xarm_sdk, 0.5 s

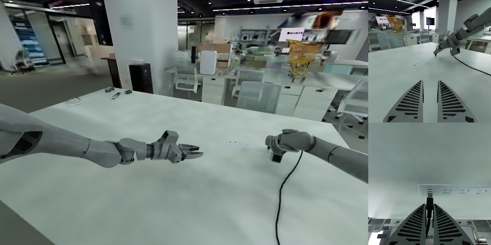R 755 -502 42, 72 -31 -62, 40 92 0, 16. L 603 -49 119, 38 -86 -34, -92 -40 0, 35. Base. Camera 42 25 606, 87 0 -50, 0 -100 1
right.set_servo_cartesian([755.4, -501.5, 42.2, 180.0, 51.8, 156.6])
right.set_gripper_position(110)
left.set_servo_cartesian([603.4, -48.8, 118.7, -179.3, -70.2, -67.0])
left.set_gripper_position(248)
base.move(0.0, 0.0, 0.0)

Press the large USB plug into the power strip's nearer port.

right.set_servo_cartesian([754.6, -502.7, 41.5, 180.1, 51.8, 156.8])
right.set_gripper_position(0)
left.set_servo_cartesian([603.6, -48.8, 118.5, -179.4, -70.2, -66.9])
left.set_gripper_position(257)
base.move(-0.1, 0.0, 0.0)
